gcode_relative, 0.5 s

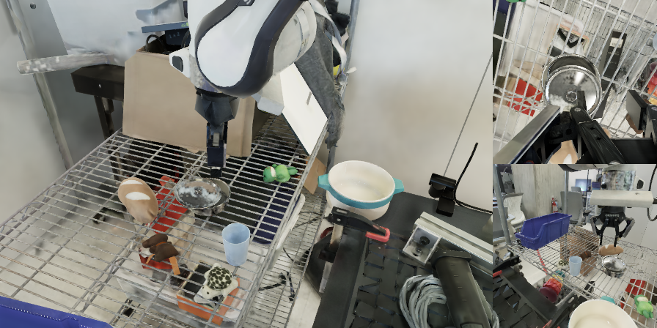R 584 -77 139, 7 -1 -100, -45 89 -4, 45. Camera 286 401 564, 36 -71 -61, -89 -45 0

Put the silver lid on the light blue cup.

G91 G1 X25.9 Y-11.4 Z-37.2 A1.6 B-0.1 C3.9 S38.2
